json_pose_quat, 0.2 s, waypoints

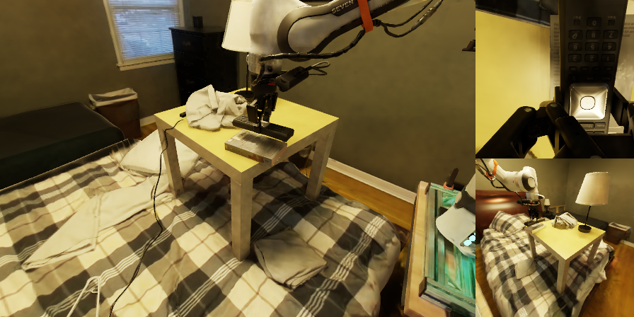R 601 182 81, -1 -1 -100, -1 100 -1, 50. Camera 274 769 413, 48 -67 -56, -81 -58 0
{"arm": {"position": [0.601, 0.182, 0.081], "rotation": [0.003, 0.005, -1.000, 0.005], "gripper": 0.050}}

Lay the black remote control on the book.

{"arm": {"position": [0.610, 0.195, 0.072], "rotation": [0.005, 0.006, -1.000, 0.001], "gripper": 0.009}}
